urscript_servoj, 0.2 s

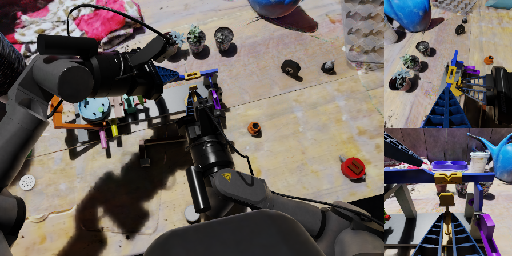R joints -20 -27 50 -112 45 63 -17, 474 -82 70, 96 3 -26, 3 -100 0, 12. L joints -69 42 -46 -77 100 54 130, 500 -39 158, 20 -76 -62, -97 -26 0, 0. Camera 144 -7 841, 30 -6 -95, -21 -98 0
servoj([-0.3422, -0.4793, 0.8794, -1.9579, 0.7927, 1.0992, -0.2891]) # right
rq_move(225) # right
servoj([-1.2010, 0.7342, -0.8100, -1.3506, 1.7401, 0.9494, 2.2650]) # left
rq_move(255) # left

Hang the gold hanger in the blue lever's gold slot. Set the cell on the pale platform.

servoj([-0.3656, -0.4505, 0.8635, -1.9234, 0.7888, 1.1102, -0.2876]) # right
rq_move(255) # right
